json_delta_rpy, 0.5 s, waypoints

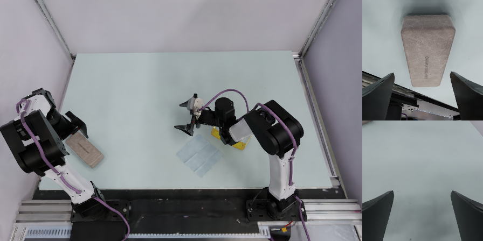R 345 26 98, 26 96 -10, 94 -22 25, 87. L 246 432 66, -2 -2 -100, 77 -64 0, 87. Camera -177 0 950, 51 2 -86, 0 -100 -2

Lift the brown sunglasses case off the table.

{"left": {"position": {"x": 0.2, "y": -8.8, "z": -36.1}, "rotation": {"roll": 0.0, "pitch": 0.0, "yaw": -0.4}}}
